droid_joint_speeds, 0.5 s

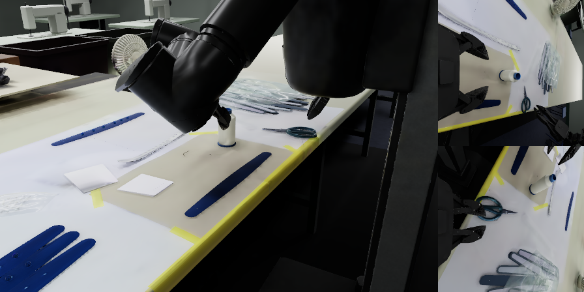R joints 67 -12 -36 -145 -4 40 41, 140 -377 50, 47 17 -87, 34 -94 0, 26. L joints -27 45 -53 -132 24 58 -27, 318 -15 93, 11 -66 -74, -99 -15 -2, 78. Camera -197 857 461, 45 -81 -39, -87 -49 0

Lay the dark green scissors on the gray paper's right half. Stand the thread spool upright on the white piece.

[0.00, 0.00, 0.00, 0.00, 0.00, 0.00, 0.00, 0.72, 0.05, -0.27, 0.01, 0.00, -0.07, 0.19, 0.11, 0.15]
